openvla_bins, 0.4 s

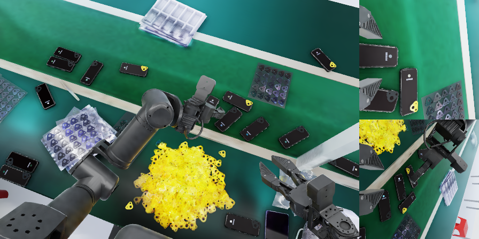R 259 129 776, -38 -46 80, 88 -43 17, 36. L 113 -52 1001, 31 -15 94, 86 47 -20, 71. Camera 950, 0 -37 -93

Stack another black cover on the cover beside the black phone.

128 128 128 128 128 128 86 131 128 145 129 128 130 64
